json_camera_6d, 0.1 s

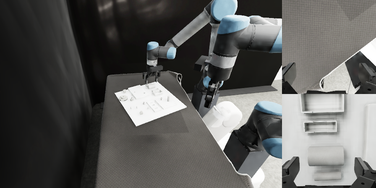R 81 -94 1229, 1 82 57, -91 25 -34, 76. L 277 24 631, 1 82 57, 54 -49 69, 85. Camera 696, -1 -82 -57
{"right": {"position": [0.081, -0.094, 1.229], "rotation": [0.420, 0.518, -0.745, -0.907, 0.247, -0.340], "gripper": 0.076}, "left": {"position": [0.277, 0.024, 0.631], "rotation": [-0.843, -0.305, 0.444, 0.538, -0.485, 0.689], "gripper": 0.085}}

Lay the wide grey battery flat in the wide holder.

{"right": {"position": [0.081, -0.092, 1.230], "rotation": [0.422, 0.517, -0.745, -0.907, 0.249, -0.341], "gripper": 0.076}, "left": {"position": [0.277, 0.024, 0.632], "rotation": [-0.843, -0.304, 0.444, 0.538, -0.485, 0.689], "gripper": 0.085}}
